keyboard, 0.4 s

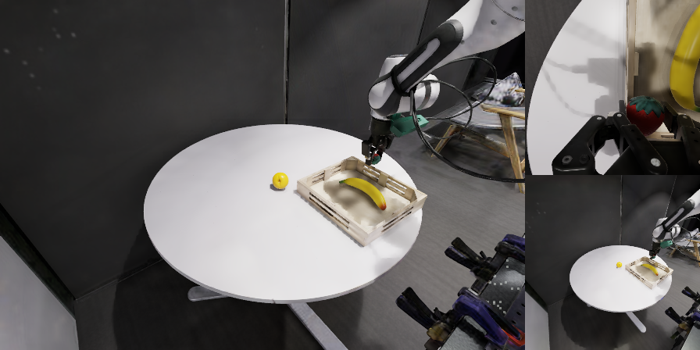R 380 498 784, 0 100 0, -86 0 -52, 44. Camera 588, -2 57 82, 100 4 0

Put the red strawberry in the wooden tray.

> a30 f6 s34 x40
